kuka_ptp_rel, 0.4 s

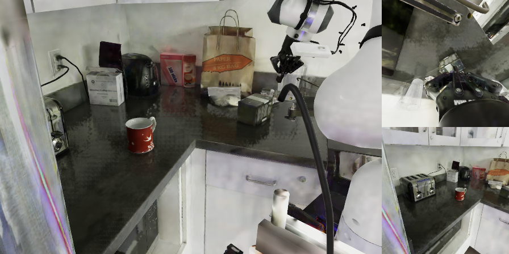R joints -55 32 7 -94 14 140 -30, 513 -539 203, 31 -4 -95, 49 86 12, 0. Camera -71 489 539, 65 -63 -42, -70 -71 0

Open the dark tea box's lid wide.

PTP_REL {A1 -1.35, A2 5.78, A3 0.52, A4 5.82, A5 -0.23, A6 -2.70, A7 -3.30}
GRIP(0.0)
